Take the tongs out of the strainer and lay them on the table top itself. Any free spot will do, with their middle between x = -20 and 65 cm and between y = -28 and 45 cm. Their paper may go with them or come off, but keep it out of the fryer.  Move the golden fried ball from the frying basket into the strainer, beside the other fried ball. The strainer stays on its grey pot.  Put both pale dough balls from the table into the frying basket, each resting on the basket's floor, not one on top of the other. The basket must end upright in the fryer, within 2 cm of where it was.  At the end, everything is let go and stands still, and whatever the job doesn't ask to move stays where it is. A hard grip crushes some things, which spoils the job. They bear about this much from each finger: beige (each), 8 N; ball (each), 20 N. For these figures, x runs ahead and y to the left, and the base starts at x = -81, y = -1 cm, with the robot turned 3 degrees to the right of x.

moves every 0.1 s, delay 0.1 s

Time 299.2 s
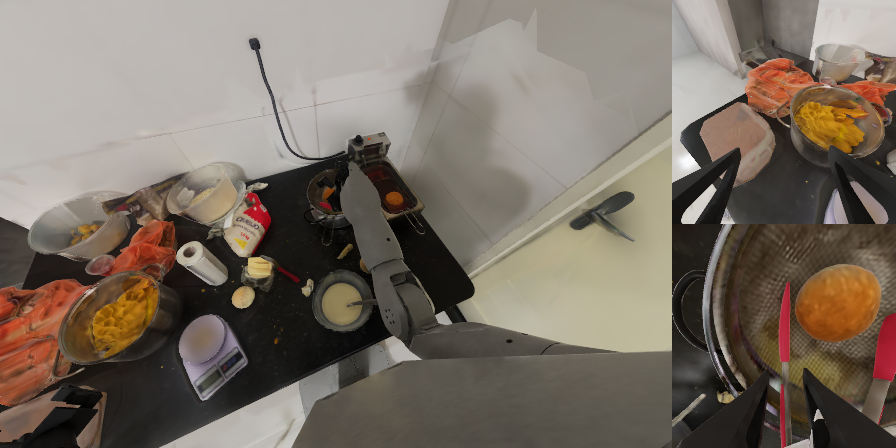C557 R501686389483598513559499581035e536637277 L358642234418542539543500590089e487643149 E480558

R495505501
R497500501
R498497501
R498497501
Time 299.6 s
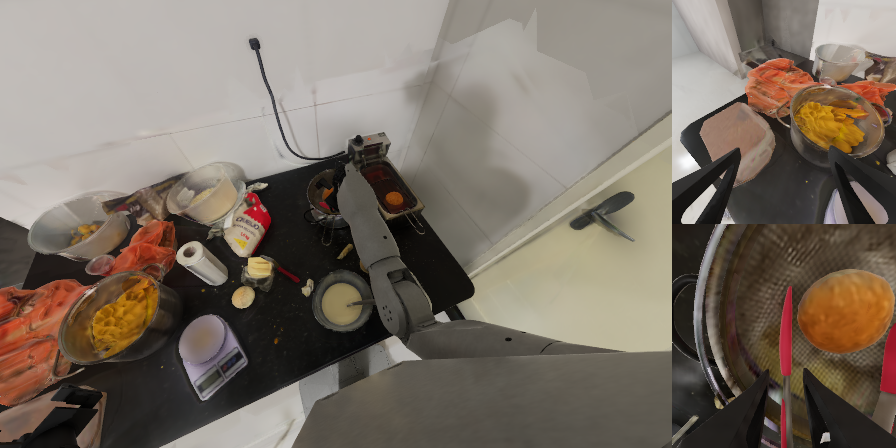C557 R500688390482598513559500581035e535636278 L358642234418542539543500590089e487643149 E480558

R499497501
R498497501
R499498500
R499498500
R499498500
R499498500
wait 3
R500498500500500500492
R500498500500500500492
R500498500500500500485
R501499500500500500485
R501498501500500499486
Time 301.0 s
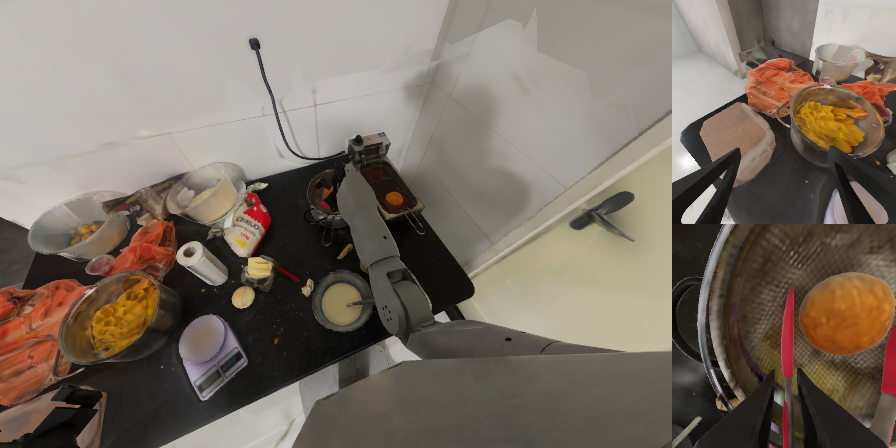C557 R499687390482597512559501581016e535636278 L358642234418542539543500590089e487643149 E480558

R502498500500500499490
R500490499499500500492
R500481500500500500492
R500468502501500501495
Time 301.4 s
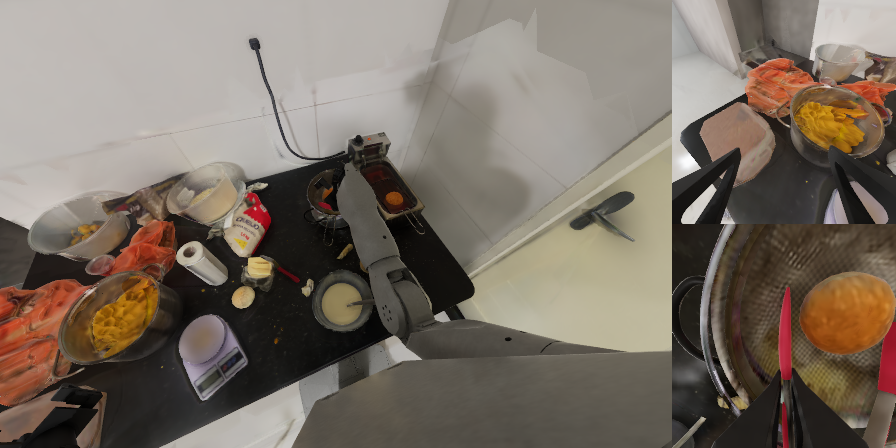C557 R498686388481598510558503581010e535636278 L358642234418542539543500590089e487643149 E480558

R503460504502500500495
R507449502504498502491e503500499
R511440500507495504491e504502496
R518449489507495505491
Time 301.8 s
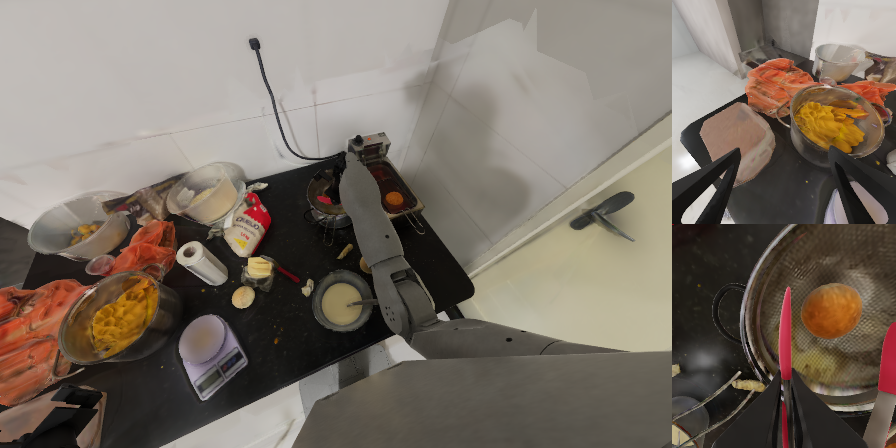C557 R501667388478597513555501583010e538638277 L358642234418542539543500590089e487643149 E480558

R525465479506495505491
R538488466505495504491
R546501458504495504491
R547505457504495503491
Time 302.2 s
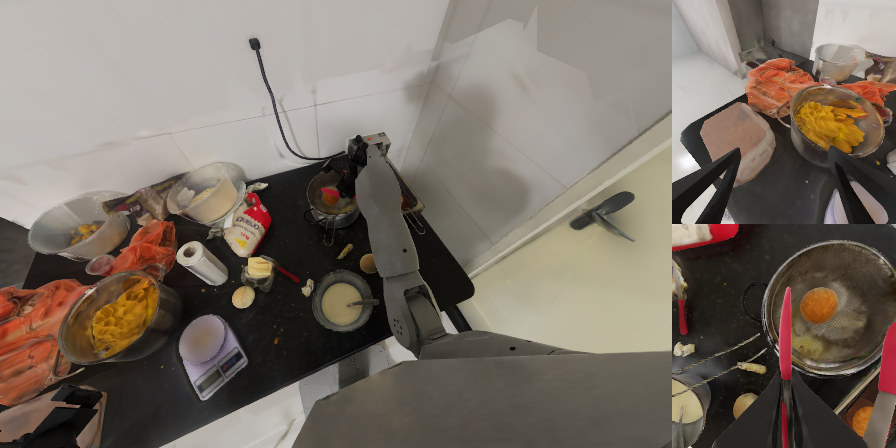C557 R511657377469593519548498588010e544644267 L358642234418542539543500590089e487643149 E480558

R543503459504495503491
R533502467503497502491
R525501474502498502491e534511475
R522497479503497502491e537508481
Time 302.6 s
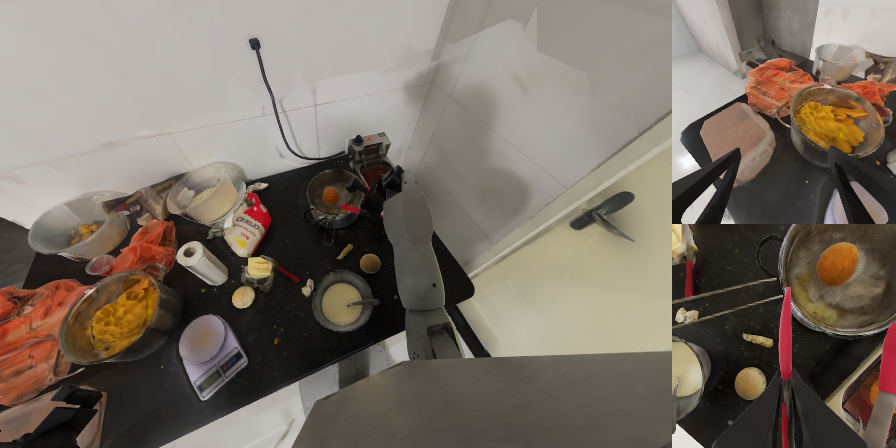C557 R524660362463591519543499590010e555651253 L358642234418542539543500590089e487643149 E480558

R527498480503497501491
R536500474504498501491
R537500464504496503491e546506461
R543502453504494504491e559504450
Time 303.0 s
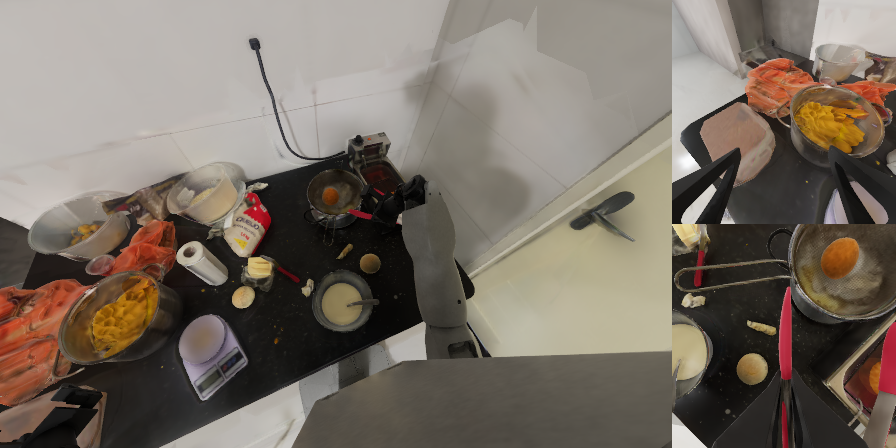C557 R535658353457587523539495592010e568654243 L358642234418542539543500590089e487643149 E480558

R555504449505494503491e564499443
R561503446506494503491e560493434
R560504439506492505491e559487425
R559515437507491506491e554481417
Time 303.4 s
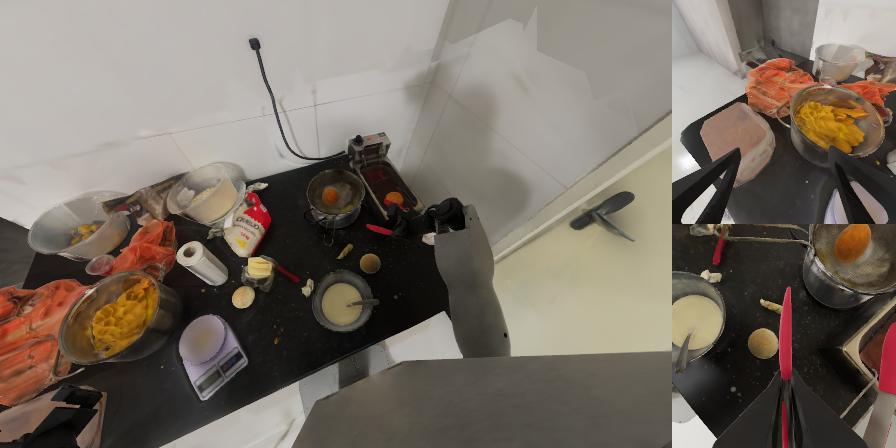C557 R551659339451584524533492594010e584654225 L358642234418542539543500590089e487643149 E480558

R561526435508490507491e550474411
R556547442506492505491e541472416
R550565447504495504491e531472424
R537581459502497503491e519477441
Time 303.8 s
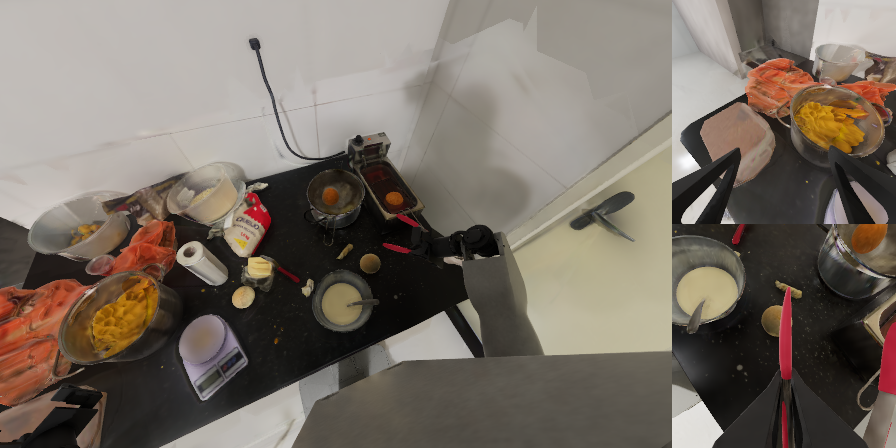C557 R564669326445579526526487596010e594650207 L358642234418542539543500590089e487643149 E480558

R526592470e509484460
R513581479e502491480
R501557491
R495528504
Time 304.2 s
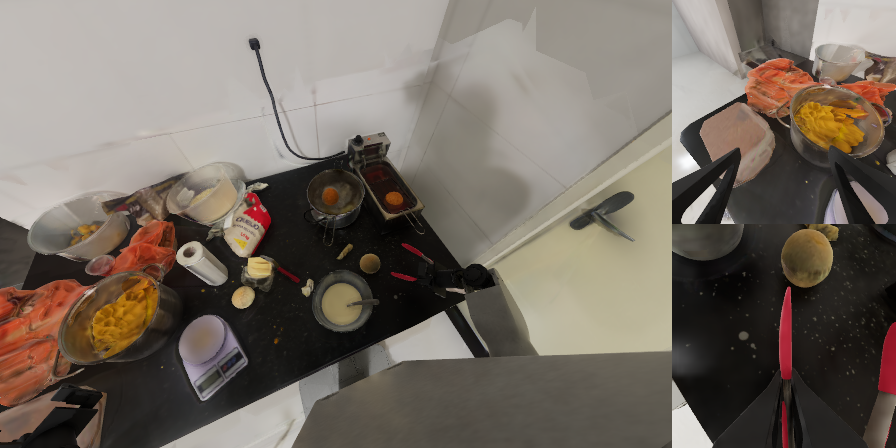C557 R572702316444580524525489596010e597646195 L358642234418542539543500590089e487643149 E480558

R498518506
R499514504
R499514503
R499506503
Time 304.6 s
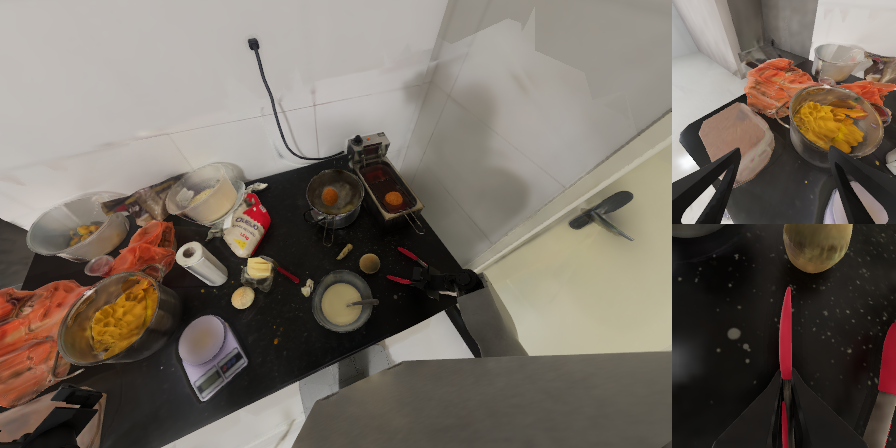C557 R572709317444579524526489596010e596646197 L358642234418542539543500590089e487643149 E480558

R498499503
R498496503
R498496503
R498496503
R498496503
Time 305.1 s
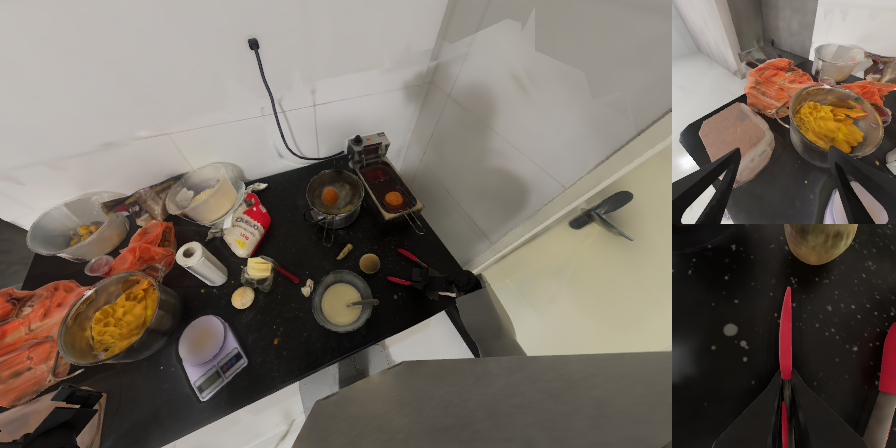C557 R572710317444579524525488596010e596647197 L358642234418542539543500590089e487643149 E480558

R499497502
R499498501
hold
hold
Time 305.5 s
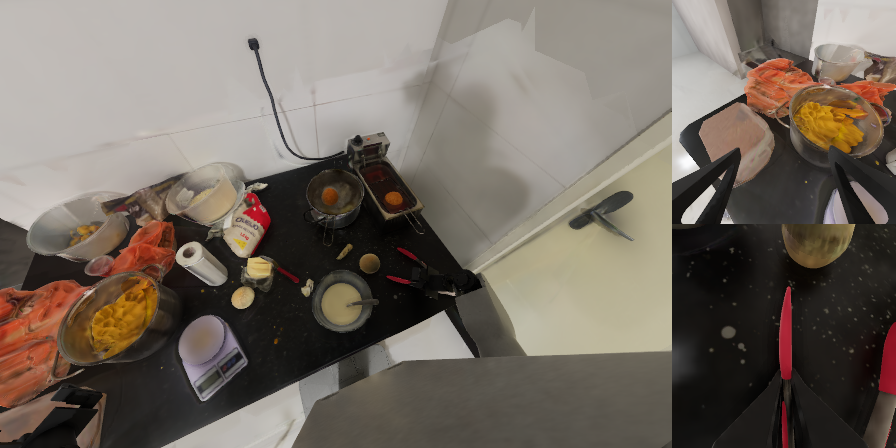C557 R571710317444579525525488596010e596647197 L358642234418542539543500590089e487643149 E480558

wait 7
R500498500500500500540
R501498500500500500540
R501490500500500500540
R501482499500500500540
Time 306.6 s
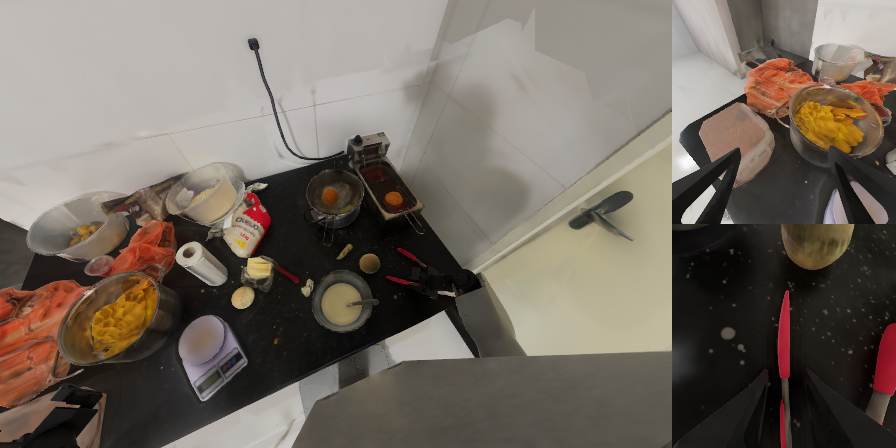C557 R571709318444579525525487596050e596647197 L358642234418542539543500590089e487643149 E480558

R500472498500500500539
R502467498500500499524
R502454497499499497509
R503445496497499495500
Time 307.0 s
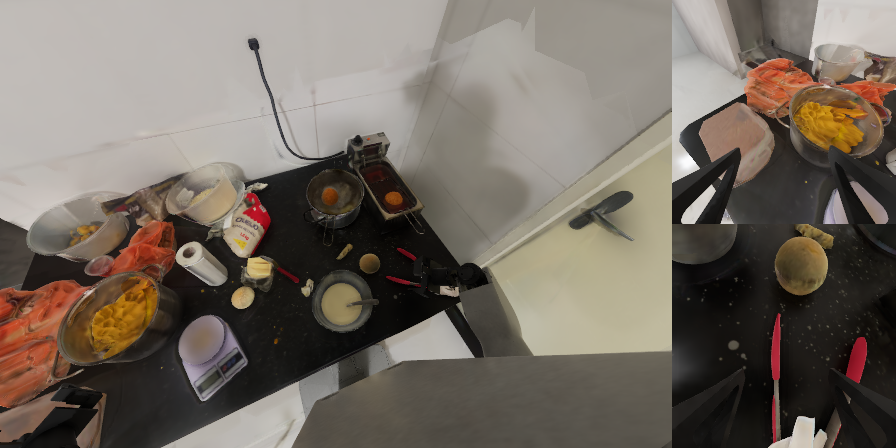C557 R569694318444579525525487596088e599646198 L358642234418542539543500590089e487643149 E480558

R503438505497498491500e534494514
R504437512497497488500e547494530
R503444527497496486500
R501451542497496486500e554494575
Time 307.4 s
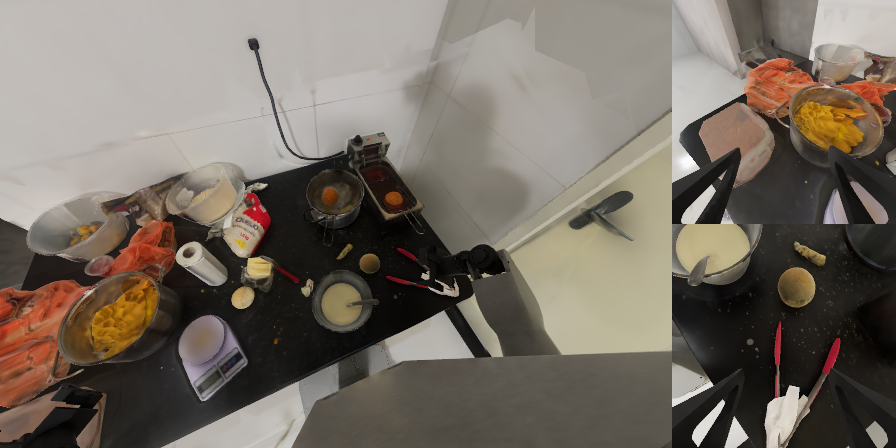C557 R570674320455587517521491597088e609645206 L358642234418542539543500590089e487643149 E480558

R498463558499496488500e551490590
R500475564497496487500e550483599
R501485573496497486500e543478607
R502489581496497485500e535473613
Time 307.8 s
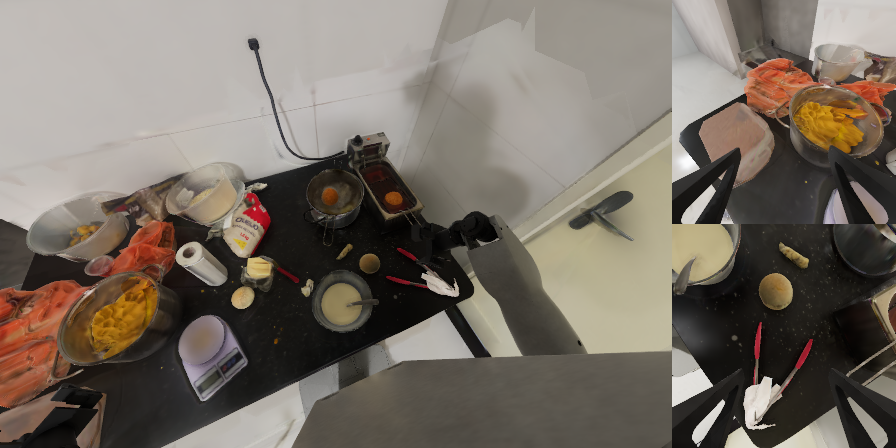C557 R568667335463592514515492598088e621643228 L358642234418542539543500590089e487643149 E480558

R502488589497497485500e526469617
R504489593496498484500e518464618
R504491595496498484500e510460617
R504491599495498483500e502457617
